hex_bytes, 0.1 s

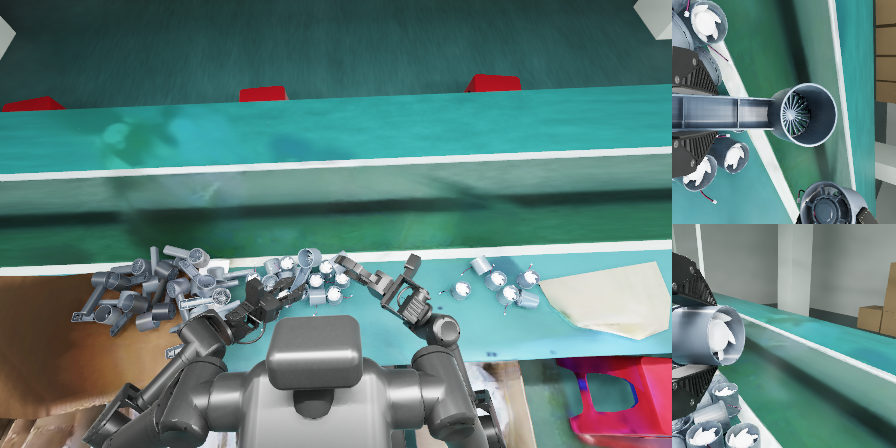R -4 965 335, -78 29 56, 25 96 -14, 54. L -145 1069 303, 57 54 62, 79 -16 -59, 32. Camera 1202, -2 90 44, 100 2 0

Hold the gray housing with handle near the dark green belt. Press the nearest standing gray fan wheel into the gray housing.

8667788028417D1932E0388184C8E07B683482EFFF
